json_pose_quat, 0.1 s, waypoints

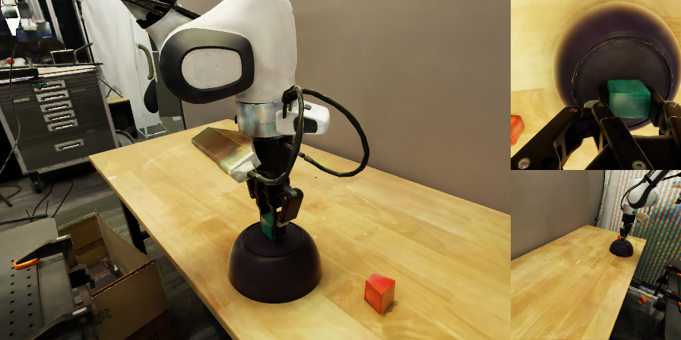R 527 -148 91, 0 0 -100, 4 100 0, 34. Camera 275 -526 409, 46 78 -43, 84 -54 -6
{"arm": {"position": [0.527, -0.148, 0.091], "rotation": [0.000, -0.020, -1.000, 0.000], "gripper": 0.034}}

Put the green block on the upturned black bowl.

{"arm": {"position": [0.527, -0.148, 0.090], "rotation": [-0.001, -0.020, -1.000, 0.000], "gripper": 0.000}}
